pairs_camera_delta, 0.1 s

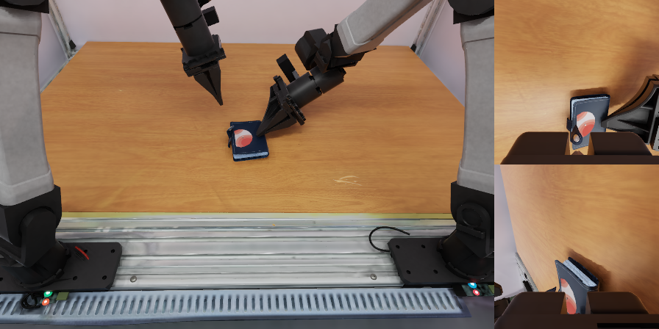R 31 -70 621, -82 48 32, 56 54 62, 0. L -55 -130 579, 31 65 70, 94 -30 -14, 0. Camera 425, 2 -70 -71

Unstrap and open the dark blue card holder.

R: position x=+10 y=-6 z=-6 rotation rx=+1.1 ry=+1.7 rz=-0.8 | L: position x=+0 y=+0 z=+0
